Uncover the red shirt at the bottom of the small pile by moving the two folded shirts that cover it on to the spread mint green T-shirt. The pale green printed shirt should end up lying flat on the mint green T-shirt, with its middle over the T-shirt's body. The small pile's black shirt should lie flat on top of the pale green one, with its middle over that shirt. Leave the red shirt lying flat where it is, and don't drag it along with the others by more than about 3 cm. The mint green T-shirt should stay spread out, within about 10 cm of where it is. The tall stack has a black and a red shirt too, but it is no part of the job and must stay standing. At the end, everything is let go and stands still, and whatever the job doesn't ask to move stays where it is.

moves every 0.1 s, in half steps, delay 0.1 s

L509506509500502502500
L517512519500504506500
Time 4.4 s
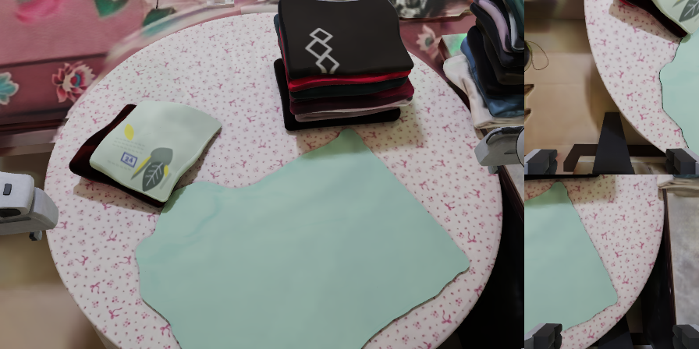C558 R618687370499600504600501509078e631604253 L387693336500600495599501514078e404603226

L539528541499510514500
L558544562497514520500
L584564589496520530500
L600578610494524536500
L611586627495526538500
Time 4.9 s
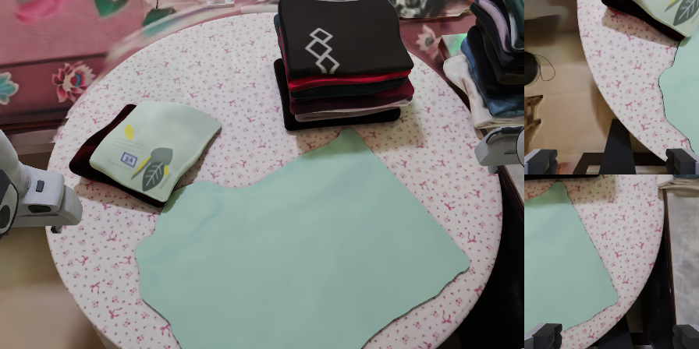C558 R618687370499600504600501509078e631604253 L395697344489599499599511506078e405601235

L617592636495528538500
L618596640496526536500
L618598644498526536500
L616600647500524534500
L616600647502524534500
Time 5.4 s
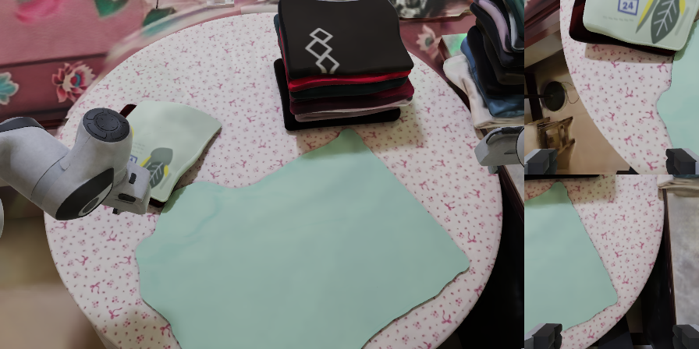C558 R618687370499600504600501509078e631604253 L416710365463593505592538487078e406599266

L616600645502522536500
L618600644505522538500
L620598644509520540500
L618598644511520539500
L609594635513518537500
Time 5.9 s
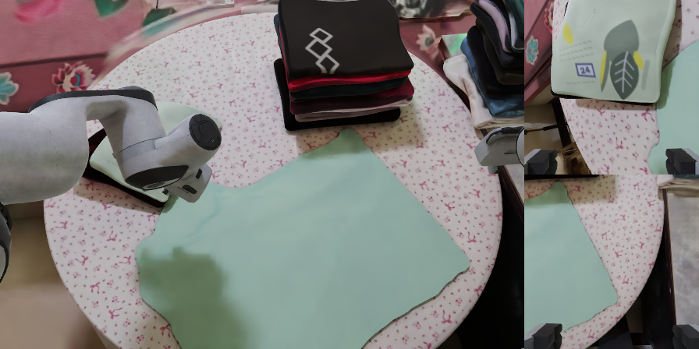C558 R618687370499600504600501509078e631604253 L437725388445582519577558474078e410611300

L599590628512518535500
L580578611512514529500
L567566598512510525500
L547548577509506519500
L532536560507504516500
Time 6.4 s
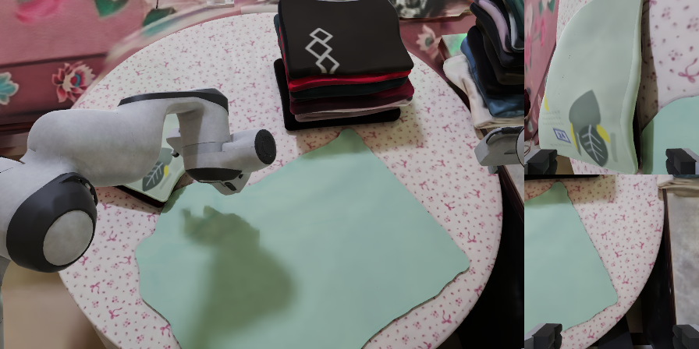C558 R618687370499600504600501509078e631604253 L454738407435569532562572469078e423630318

L519522539505502512500
L508514526503500510500
L501508516501500508500
L499506512500500506500
L499506508500500506500
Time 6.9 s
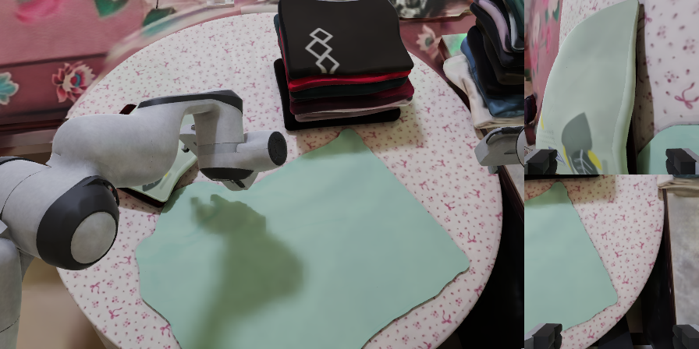C558 R618687370499600504600501509078e631604253 L458741412433566535559575471078e427637321

L499506508500500506500
L498506506
L500506504
L500504502
hold
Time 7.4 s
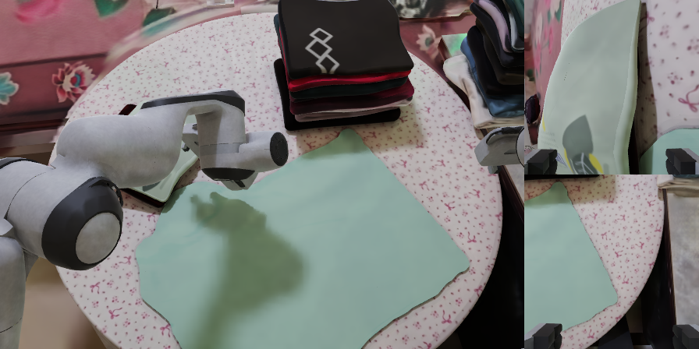C558 R618687370499600504600501509078e631604253 L458741413432564535558576471078e427639322

hold
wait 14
L492508505498500498500
L487518511496500496500
L474540526493500490500
L465562540493500484500
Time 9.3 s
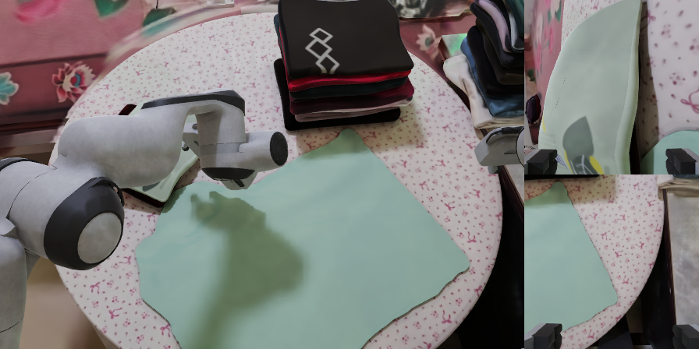C558 R618687370499600504600501509078e631604253 L457742413431564534557577471078e427640322

L457574549491500483500
L451576553491500483500
L455564551493500486500
L461552549497500488500
L471538540499500492500
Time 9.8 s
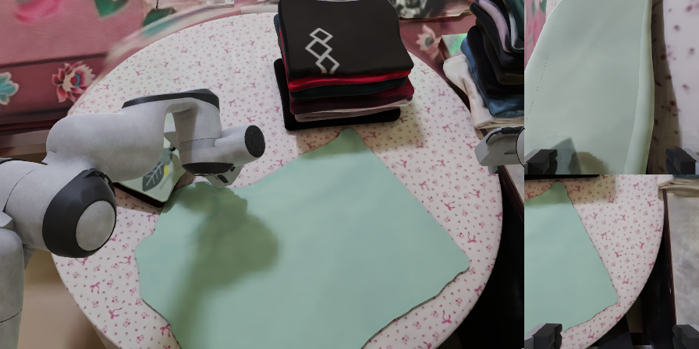C558 R618687370499600504600501509078e631604253 L447751420436570531562571468078e422643326

L480528535500502494500
L492522527
L501518522
L505514518502502496460
L507512518502502496460
